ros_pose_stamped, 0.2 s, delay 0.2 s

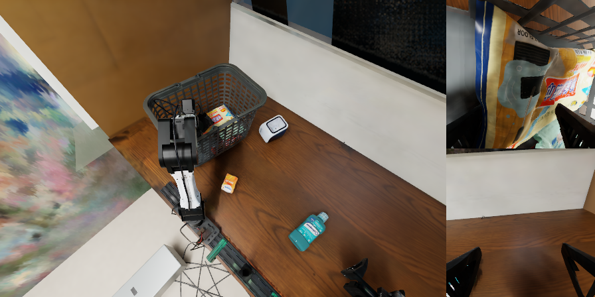R 242 -268 181, 99 -7 -8, -7 -100 -2, 97. L 316 526 63, 56 13 -82, 82 -16 54, 79. Camera -44 64 819, 38 36 -85, 69 -72 0
right_pose: {position: {x: 0.2416, y: -0.2681, z: 0.1811}, orientation: {x: 0.733, y: -0.031, z: 0.679, w: 0.018}}
right_gripper: {position: 0.0966}
left_pose: {position: {x: 0.3161, y: 0.5261, z: 0.0629}, orientation: {x: 0.714, y: 0.631, z: 0.268, w: 0.143}}
left_gripper: {position: 0.0794}

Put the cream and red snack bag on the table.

right_pose: {position: {x: 0.2416, y: -0.2681, z: 0.1812}, orientation: {x: 0.733, y: -0.031, z: 0.680, w: 0.018}}
left_pose: {position: {x: 0.3170, y: 0.5244, z: 0.0637}, orientation: {x: 0.712, y: 0.633, z: 0.264, w: 0.150}}
left_gripper: {position: 0.0787}
